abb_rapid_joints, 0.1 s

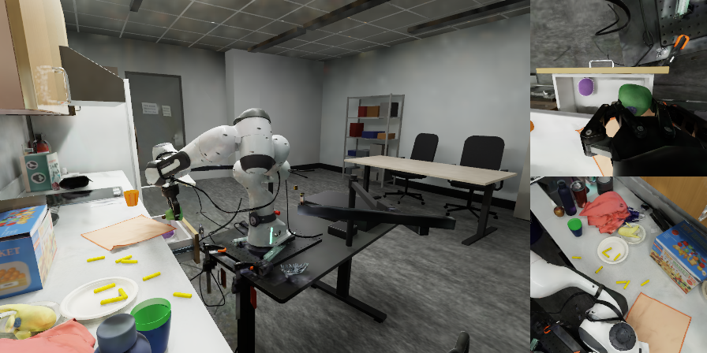R joints 59 62 -94 -148 60 118 -69, 280 -291 173, -17 -14 -98, 20 96 -17, 58. Camera 811 850 612, -68 -70 -21, -71 70 0
MoveAbsJ [58.8,62.2,-93.8,-148.1,59.8,118.1,-69.4], vmax, fine, tool0;
g_MoveTo 58.3;

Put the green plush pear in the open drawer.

MoveAbsJ [59.0,63.7,-95.1,-147.8,59.7,119.6,-67.7], vmax, fine, tool0;
g_MoveTo 18.4;
